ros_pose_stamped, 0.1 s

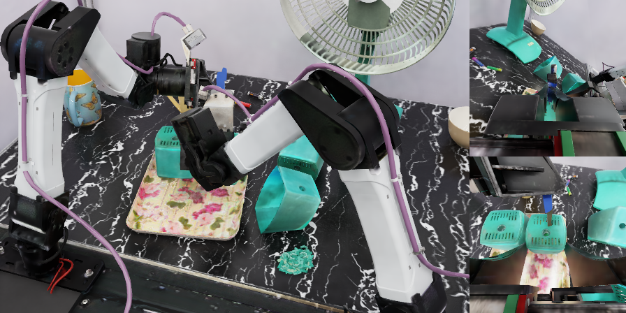R 318 97 72, 91 20 -35, 21 -98 0, 82. L 398 100 148, 30 -95 -7, -83 -30 47, 11. Camera -475 -183 714, 76 23 -61, 30 -95 0
right_pose: {position: {x: 0.3183, y: 0.0969, z: 0.0723}, orientation: {x: -0.818, y: -0.089, z: -0.565, w: 0.061}}
right_gripper: {position: 0.0822}
left_pose: {position: {x: 0.3982, y: 0.1004, z: 0.1478}, orientation: {x: 0.678, y: -0.276, z: 0.436, w: 0.524}}
left_gripper: {position: 0.0109}

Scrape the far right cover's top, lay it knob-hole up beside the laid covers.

right_pose: {position: {x: 0.3205, y: 0.0931, z: 0.0732}, orientation: {x: -0.817, y: -0.077, z: -0.569, w: 0.054}}
right_gripper: {position: 0.0415}
left_pose: {position: {x: 0.3949, y: 0.0859, z: 0.1305}, orientation: {x: 0.698, y: -0.256, z: 0.405, w: 0.532}}
left_gripper: {position: 0.0000}
